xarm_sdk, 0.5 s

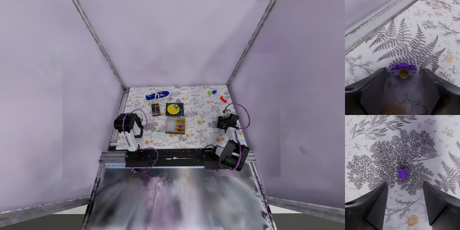R 257 -394 52, 67 -7 -74, -11 -99 0, 49. L 336 413 22, 72 66 -21, 67 -74 0, 49. Camera -169 10 958, 50 2 -86, 0 -100 -2
right.set_servo_cartesian([256.8, -394.0, 51.9, -179.8, -42.0, -6.5])
right.set_gripper_position(501)
left.set_servo_cartesian([336.2, 413.3, 21.8, 179.7, -78.0, 42.7])
left.set_gripper_position(495)

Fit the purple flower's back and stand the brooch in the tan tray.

right.set_servo_cartesian([260.8, -401.1, 47.8, -180.0, -44.6, -4.8])
right.set_gripper_position(500)
left.set_servo_cartesian([336.5, 413.3, 22.9, 179.0, -78.1, 43.4])
left.set_gripper_position(504)
